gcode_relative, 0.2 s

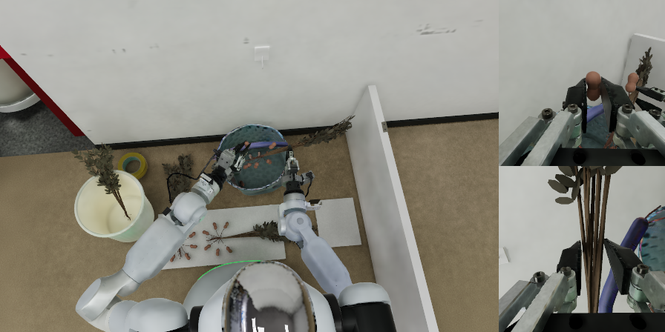R 570 -152 378, 99 -4 -15, -14 14 -98, 22. L 554 -1 484, 75 -63 -19, -65 -76 -2, 13. Camera 22 17 1636, 37 -2 -93, -9 -100 -2

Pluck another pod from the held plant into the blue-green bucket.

T1 G91 G1 X0.0 Y0.0 Z0.0 A0.0 B0.0 C0.0 S0.0
T2 G91 G1 X2.0 Y10.3 Z0.5 A-0.1 B-0.4 C-0.1 S30.0
